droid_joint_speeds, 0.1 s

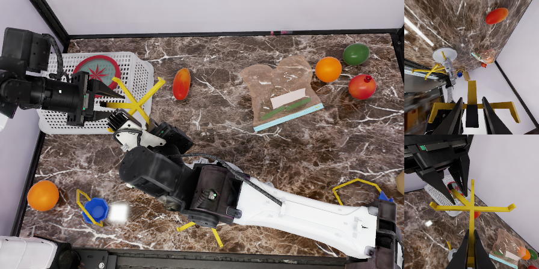R joints 80 128 130 -32 46 -4, 258 147 300, 84 41 -36, 54 -73 42, 8. L joints -12 86 94 -70 40 -98, 306 225 295, 21 -71 -67, 93 -8 37, 33. Camera -6 -5 850, 41 8 -91, 4 -100 -7

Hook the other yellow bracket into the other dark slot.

[-0.15, -0.15, -0.17, -0.05, -0.25, -0.39, 1.00, 0.13, 0.01, 0.22, -0.34, 0.08, 0.17, 0.64]
